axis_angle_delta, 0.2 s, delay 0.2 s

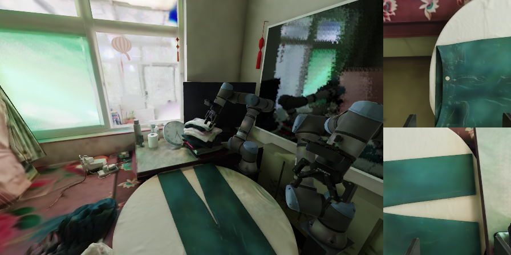R 379 -361 424, 46 -1 -89, -1 -100 1, 76. L 370 356 419, 48 0 -88, -1 -100 0, 88. Camera 840 580 792, -32 -88 -35, -94 34 0

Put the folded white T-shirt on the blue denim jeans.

right position: 1.5 -6.2 2.6; rotation: -0.16 0.54 -0.83 27.1; gripper: 5.2
